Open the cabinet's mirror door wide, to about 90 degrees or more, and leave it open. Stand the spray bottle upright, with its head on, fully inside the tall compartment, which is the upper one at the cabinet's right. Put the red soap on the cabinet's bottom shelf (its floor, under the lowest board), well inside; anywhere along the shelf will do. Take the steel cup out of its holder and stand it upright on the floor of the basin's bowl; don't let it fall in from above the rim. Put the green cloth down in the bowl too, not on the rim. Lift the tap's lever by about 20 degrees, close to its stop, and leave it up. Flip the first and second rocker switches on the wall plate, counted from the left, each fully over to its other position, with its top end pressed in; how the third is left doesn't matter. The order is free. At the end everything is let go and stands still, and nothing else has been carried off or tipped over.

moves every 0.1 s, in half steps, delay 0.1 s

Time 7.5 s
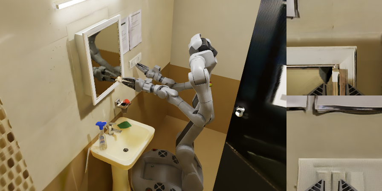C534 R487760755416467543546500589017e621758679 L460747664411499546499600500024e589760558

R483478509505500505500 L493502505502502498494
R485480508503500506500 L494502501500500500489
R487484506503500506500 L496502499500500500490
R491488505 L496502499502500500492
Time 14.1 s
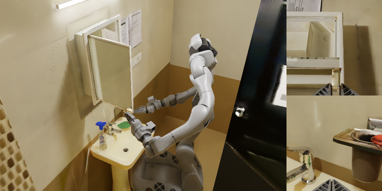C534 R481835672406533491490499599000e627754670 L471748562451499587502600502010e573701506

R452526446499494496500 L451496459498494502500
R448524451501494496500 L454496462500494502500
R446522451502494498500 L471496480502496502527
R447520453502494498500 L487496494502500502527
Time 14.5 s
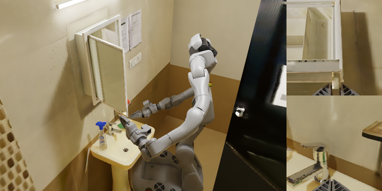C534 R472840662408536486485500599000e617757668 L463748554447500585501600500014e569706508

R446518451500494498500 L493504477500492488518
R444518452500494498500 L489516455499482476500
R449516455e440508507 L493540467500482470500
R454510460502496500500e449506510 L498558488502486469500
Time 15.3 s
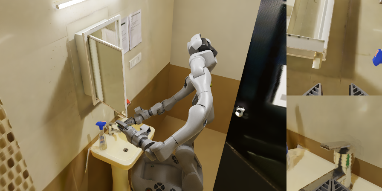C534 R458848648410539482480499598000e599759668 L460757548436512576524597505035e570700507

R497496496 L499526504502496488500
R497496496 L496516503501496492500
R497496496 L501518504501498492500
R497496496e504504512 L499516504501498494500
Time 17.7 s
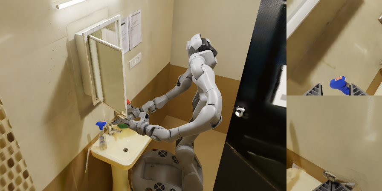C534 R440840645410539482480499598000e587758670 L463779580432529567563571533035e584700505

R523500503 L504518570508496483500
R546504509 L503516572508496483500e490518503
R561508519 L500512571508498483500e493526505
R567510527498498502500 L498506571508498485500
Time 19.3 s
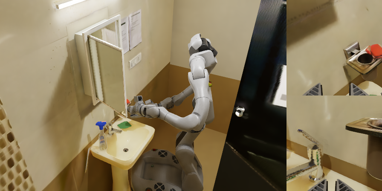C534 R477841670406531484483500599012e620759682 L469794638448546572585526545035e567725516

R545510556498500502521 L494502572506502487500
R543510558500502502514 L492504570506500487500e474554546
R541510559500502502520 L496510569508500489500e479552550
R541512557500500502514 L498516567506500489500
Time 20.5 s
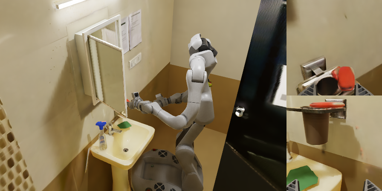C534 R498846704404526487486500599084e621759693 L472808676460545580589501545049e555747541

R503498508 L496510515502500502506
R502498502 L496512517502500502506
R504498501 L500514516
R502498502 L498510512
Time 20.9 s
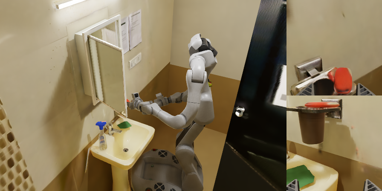C534 R498846705404526487487500599085e621759694 L472811680460543581589500545054e555749544

L497508510502500502500
L497506508
L499508508
L499508510
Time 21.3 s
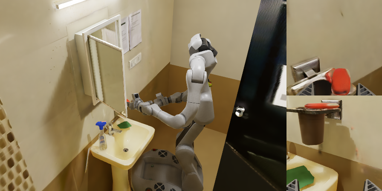C534 R498846705404526487486500599085e621759694 L472812682460542581589500545054e555750546

L499506508
L497504505
L496502501
L496500499
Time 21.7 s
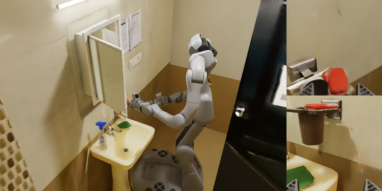C534 R498846706404526487486500599085e621759694 L473814684460542581590499544054e555750547

hold
hold
hold
hold
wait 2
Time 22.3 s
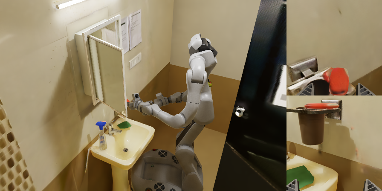C534 R498846706404526487486500599085e621759694 L472814683460542581590500544054e554751548

hold
L492510525502502500500
L483520549
L477522562502502500496
L477520564
L486510540
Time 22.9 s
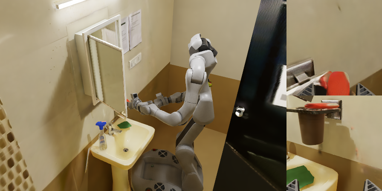C534 R498846706404526487486500599085e621759694 L469819692460542582590500544052e550752555

L491502524
L492506515
L496504513500502500460
L497500508500502500460
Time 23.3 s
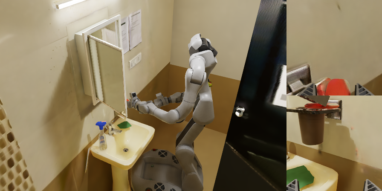C534 R498846706404526487486500599085e621759694 L467820697460541582590500544050e547752561

L501500504500502498470
L504502501500502498473
L504504501500500498473
L504504501500500498473
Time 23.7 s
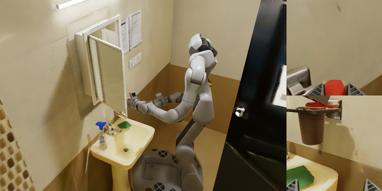C534 R498846706404526487486500599085e621759694 L466819698461541582590500543028e546752561

L504486499
L504470497
L503450492
L504442487
L503464490
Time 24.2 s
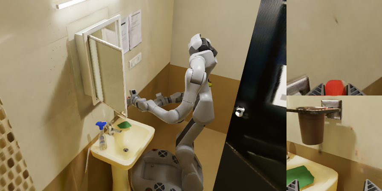C534 R498846706404526487486500599085e621759694 L467812698462542582591500542028e547752559

L501490494
L499502496
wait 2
L501478480502494502490
L500456462505490503490
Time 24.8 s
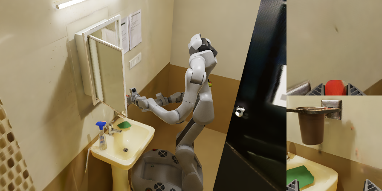C534 R498846706404526487486500599085e621759694 L467808696461541582590500543028e548751556

L507450454504490501490
L509452454504492501490
L509452454505492503490
L509452454505490503490
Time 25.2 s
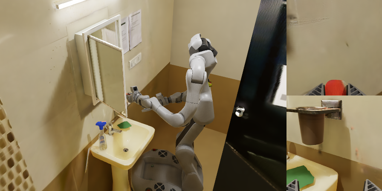C534 R498846706404526487486500599085e621759694 L467797688454537581587501549028e554751549

L510452456504490501490
L510452456504490501490
L509452454504490501490
L510452456504492501490
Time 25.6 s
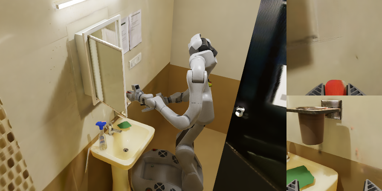C534 R498846706404526487486500599085e621759694 L467787680448534578583501555028e561750542

L510452456504492501490
L508450456505490503490e547498479
L508450458504492501490e544498483
L506450459504492501490
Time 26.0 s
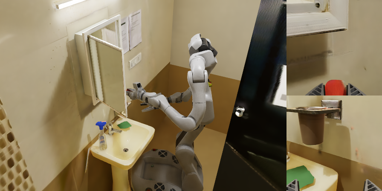C534 R498846706404526487486500599085e621759694 L467775669441530575579501562028e569748536

L502448461504494501490
L499450464502494500490
L494448462502494500490
L493446465
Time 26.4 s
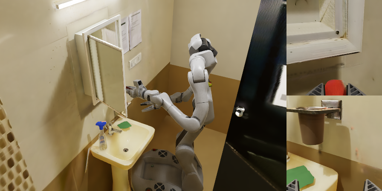C534 R498846706404526487486500599085e621759694 L466764661437527573575500566028e574747533

L489446467500498500490
L487444469
L482440470
L480440473
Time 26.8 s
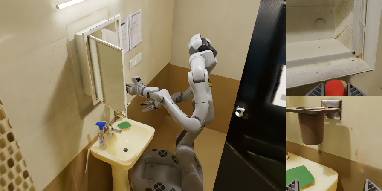C534 R498846706404526487486500599085e621759694 L463753653435527571574500567028e573745531

L476440477500500498490
L473440480e458504516
L456444490498500498490
L448452504496500499490
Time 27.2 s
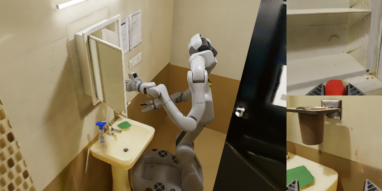C534 R498846706404526487486500599085e621759694 L457742647436529571574499568028e566744532

R480496485 L438468519496498499490
R457494470500502500500 L436482532495498497490
R443492458500504500500 L437492540495498497490
R437490457 L437494542498496498490e425476527
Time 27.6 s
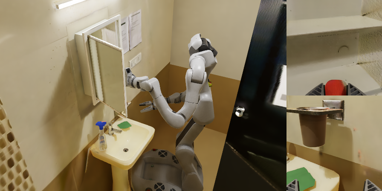C534 R494846703404526488487499599085e621759692 L447739652436534569573499568028e551743538

R457492472 L459494522e454476507
R462492477498502502500 L464494515498498500490
R462494473 L463502522
R461496471500502500500 L463500524498498498490
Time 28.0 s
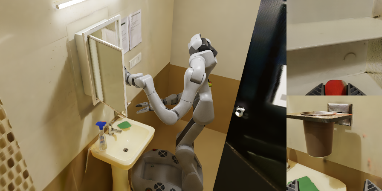C534 R487844698404526489489500599085e618760690 L439739657436535568572499569028e542740541

R473498484 L473496512
R476494485 L485500506e483482492
R476494485500502500500 L488508504e489480483
R477494483 L488506500
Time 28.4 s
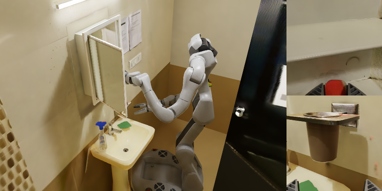C534 R482844694404526491490500600085e616761688 L435741661436537567572499569028e536738544

R480496485 L492504499
R482496486 L494504503
R482496488 L494506503
R484496488 L494504503
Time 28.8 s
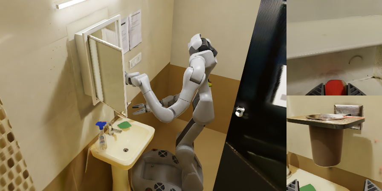C534 R479844692404526491491500600085e615761687 L434742661435537567572499570028e536736542

R482496490 L494504501e493486491
R484496490 L494504501e492484489
R489496494 L494500499
R493500495
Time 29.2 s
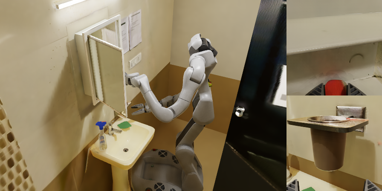C534 R477843691404526491491500600085e614761686 L433743661435537567572500570028e535735541

R495498495
R495498495
R495500495
R495500495
R496500499
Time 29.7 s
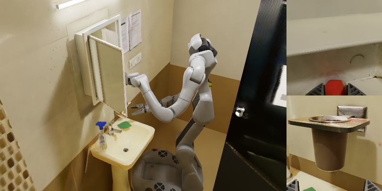C534 R477843691404526491491500600085e614761686 L433743661435537567572500570028e535734541

hold
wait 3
L500500500500500500524
L500500500500500500524
L500500500500500500522
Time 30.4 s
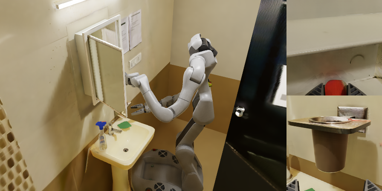C534 R476843690404526491491500600085e613761686 L433743661435536567572500570037e535734541

hold
hold
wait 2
R479500497 L516486484
R457500496500496500500 L534470467
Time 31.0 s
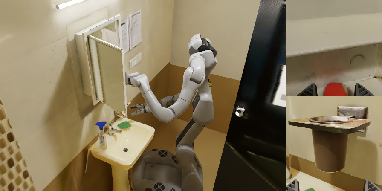C534 R476843690404526491491500600085e613761686 L433743661435536567572500570050e535734541

R443496496500492500493 L548480457498502498500
R441496495500490498493 L556498457496506499500e539484448
R443496496500492498492 L556506455496506499500e546478441
R443496496500492500500 L554504452498506498500
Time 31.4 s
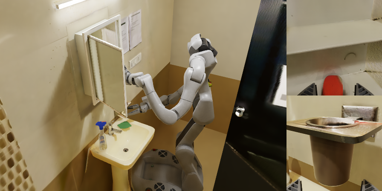C534 R466843689405527486486500599077e604762687 L442737653437537568573499568050e541733534

R457496498 L559514461498506498500
R469494498 L564526468496506499500
R483494496500500500460 L562544485495508497500e553482460
R490492497500500500460 L556558498495508495500e544484469
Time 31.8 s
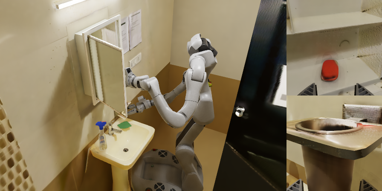C534 R459844689405528484483499599066e597762688 L452739645439538569575500566050e552731525

R496496499500500500460 L542564510495506495500
R500496500500500502460 L529566518495502497500
R500496500500500502460 L524564523496502499500
R498496500 L518560524496502499500
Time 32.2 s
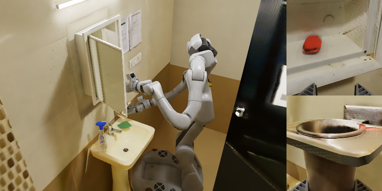C534 R458844688405528484483499599058e597762688 L459750647443542570577499563050e557730522

R498482500 L516560524495502497500
R498470500 L513562522
R504470501 L509558523496502499500
R507470503 L510560525495502497500
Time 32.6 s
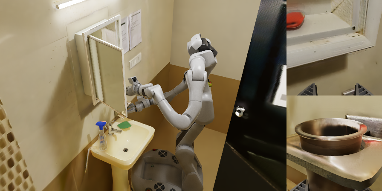C534 R457839688405527484483499598058e600762689 L464765653445545570579499562050e557733524

R505472503 L506556525495502497500
R505472503 L506554525496500499500
R505484503 L502554526494500499510
R505496505 L502556528493500497510
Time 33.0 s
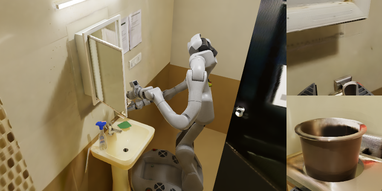C534 R457834687405527483482499598058e606762690 L467778659448550570580499560052e555736528

R503502506 L498554529493500497515e485528539
R503502506 L498556529492500497511
R503502506 L501556534491502495515
R503502506 L499556533491500495511
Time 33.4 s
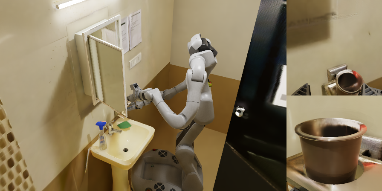C534 R458833687405527483483499598058e607762690 L469790665450555567580499560070e552741535

L494554531491500495515
L496554531491500495511
L490528518494500499506
L492526515496500499511
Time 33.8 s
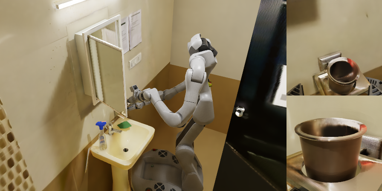C534 R458833688405527484483499599058e607762690 L470801671453560564580499559086e547744543

L494534517494500499510
L499534520493500497506
L494518511
L493514509498500500511
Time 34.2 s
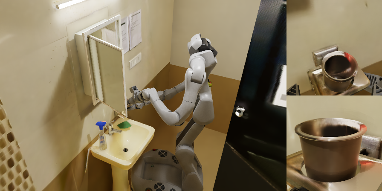C534 R458833688405527484483499599058e607762690 L470807675455564563581499559095e545746547

L495518509498500500510
L497516510498500498506
L497512508
L497510507496500501500
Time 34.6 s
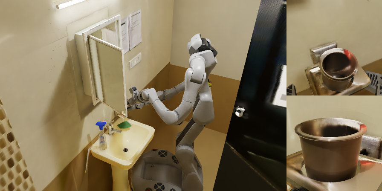C534 R458833688405527484483499599058e607762690 L469811677455565562581499559104e544746550

L499510504
L497508505
L496510503
L495508505498500500500
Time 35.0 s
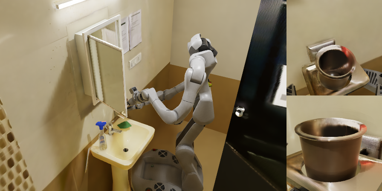C534 R458833688405527484483499599058e607762690 L470813678456566561581499559105e543747552

L496504503
L496500501e505506507
hold
hold
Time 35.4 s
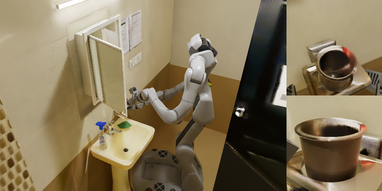C534 R458833688405527484483499599058e607762690 L469814678456566560581500559105e543747553

hold
hold
hold
L488508514
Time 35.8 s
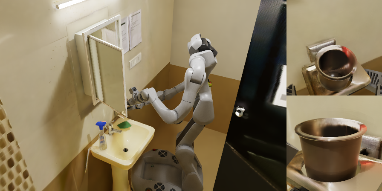C534 R458833688405527484483499599058e607762690 L469814678456566560581500559105e543747554

L478514529
L472514541500500500495
L470512543502500500495
L470512543502500502493
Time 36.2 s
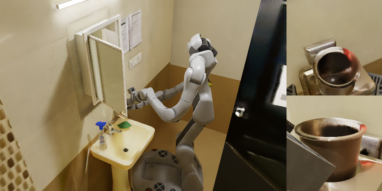C534 R458833688405527484483499599058e607762690 L466818683456567560581500559102e540747559

L468512541
L477506534
L481502525
L490500516500500500460
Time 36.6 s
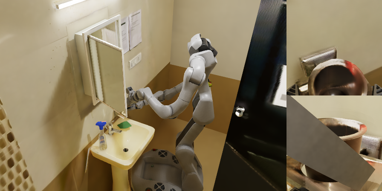C534 R458833688405527484483499599058e607762690 L461821690456567560580500559096e536747565

L493496509500500500460
L495496505500500502460
L496496503500500502460
L496496503500500502460
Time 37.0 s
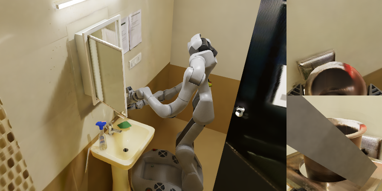C534 R458833689405527484483499599058e607762690 L460821691456567560581499559085e535746567

L496496501
R504500497500500500522 L496496501
R506502499500500500522 L496496501
R504502499500500500520 L496476501
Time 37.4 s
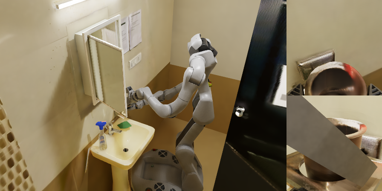C534 R458834689405528484483499599067e607762690 L460821691456567560581500559085e535746567

L498462500
L498458500
L498474500
L500478500
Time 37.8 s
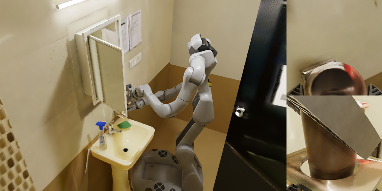C534 R458834689405527484483499599078e607762690 L460815691456567560581501559085e535746567

L500478500
L500476500
L500480500
L500484502
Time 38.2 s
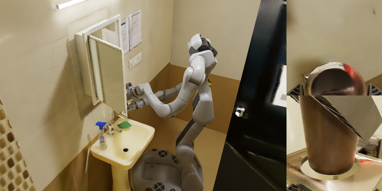C534 R458834689405527484483499599078e607762690 L460812691456567560581501559085e534746567

L505486503
L505486503
L504486501
L504490501
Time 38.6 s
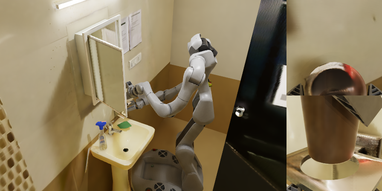C534 R458834689405527484483499599078e607762690 L459809691455566560580501559085e534745567

L505494503
L505498503
L504498501
L506498501
L506498501
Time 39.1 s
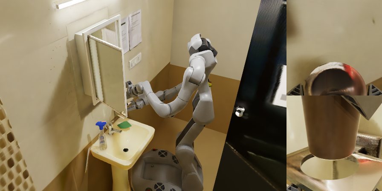C534 R458834689405527484483499599078e607762690 L459808691455566560580501559085e534745567

hold
hold
hold
R527506504 L514498474500498498490
R554512508 L529496449500496500490
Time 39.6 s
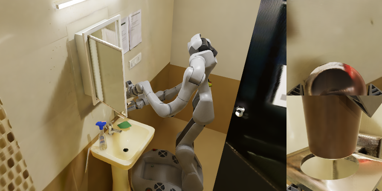C534 R459834689405527484483499599078e608762690 L460807691455566560580500559085e535746566

R569518514 L537502436500494500490
R567516518 L543504435
R568518520 L539508434498494498490
R568520522 L536514430498492498490
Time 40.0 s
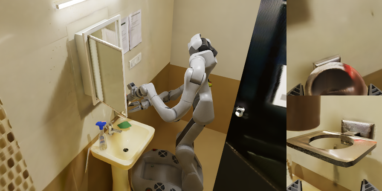C534 R471837691405527484483499599078e615761691 L466805679453566559578500563085e543748556

R543516516 L531526433500492498490
R515506508 L525536434498492498490
R503500504 L513544439498490498490
R503500504 L506550445500490498490
